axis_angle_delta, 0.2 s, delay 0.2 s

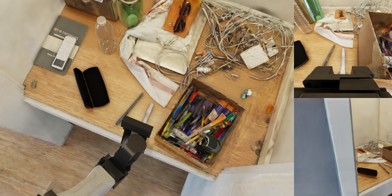R 473 -101 12, 79 7 -61, 8 -100 0, 14. Camera 360 -186 1007, 23 11 -97, 45 -89 0

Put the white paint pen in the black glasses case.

position: -1.5 2.3 2.4; rotation: 0.55 0.65 0.53 6.3; gripper: 0.0
